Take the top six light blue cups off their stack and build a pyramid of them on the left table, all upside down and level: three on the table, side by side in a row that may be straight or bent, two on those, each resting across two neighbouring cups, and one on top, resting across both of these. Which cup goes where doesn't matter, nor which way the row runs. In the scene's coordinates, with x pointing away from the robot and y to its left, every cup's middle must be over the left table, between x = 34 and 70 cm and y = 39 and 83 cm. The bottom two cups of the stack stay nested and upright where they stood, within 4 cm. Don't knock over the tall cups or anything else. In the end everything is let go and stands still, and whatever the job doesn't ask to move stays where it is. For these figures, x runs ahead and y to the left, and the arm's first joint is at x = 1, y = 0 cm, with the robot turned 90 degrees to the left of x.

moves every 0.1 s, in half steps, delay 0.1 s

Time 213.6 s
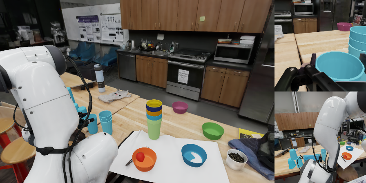C525 R428632446582508556557500418075e419527359

R498500484499504501514
R497506486499504501514
R496510487500502500507
R494524492
R496538496
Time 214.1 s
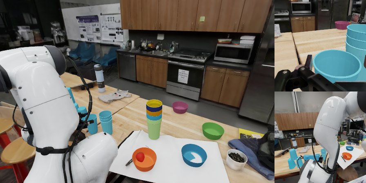C525 R428634444583509555555500417088e418529360

R496534496
R494536497
R496532499
R494530500
R494526500
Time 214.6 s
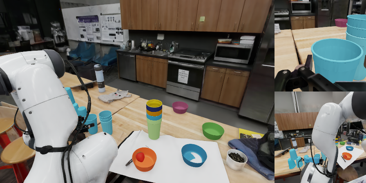C525 R429640444583508555555500417088e416532362

R496524499
R496518499
R496516499
R496518499
R496518499
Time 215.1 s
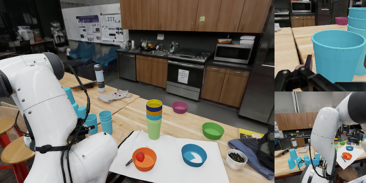C525 R428644444583508555555500417088e414534363

R497514497
R497510497
R497504497
hold
hold
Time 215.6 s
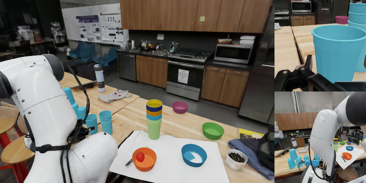C525 R428645444583508555555500417088e413535364

hold
R499500499499500501460
R500500497499500501460
R501500499500500500460
R501500499500500500464
R503484500500500500473
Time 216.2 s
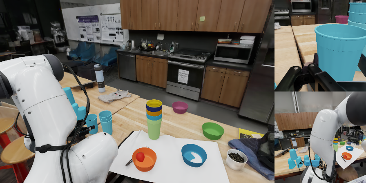C525 R428645444583508555555500417064e413535364

R503470500500500500477
R503436500500500500477
R501406499500500500477
R504384496
R507376490499500499490
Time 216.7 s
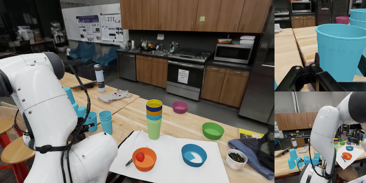C525 R427638446583509555555502416064e416531362

R510388487511498505490
R511404483524498512490
R511422483533498518490
R510436484541496521490
R507442487547496523490
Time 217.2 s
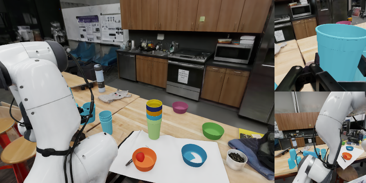C525 R427623445583510555552520417064e423523355

R504444490550494523490
R501442493550492523490
R499442496550492523490
R497442497551492525490
R494442497551492525490
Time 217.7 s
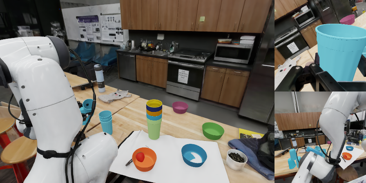C525 R427617446581509558545553428064e427520352

R492442500551492525490
R490444502550492526490
R487446504550492526490
R486450506550492526490
R483454509550492526490
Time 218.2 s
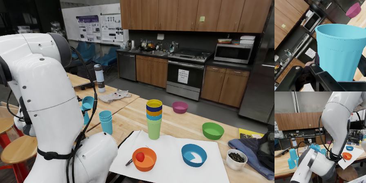C525 R425610448579507561530582452064e430518350

R482458513550492526490
R478462517550492526490
R475466520548492528490
R472472523548492528490
R469476526548492528490
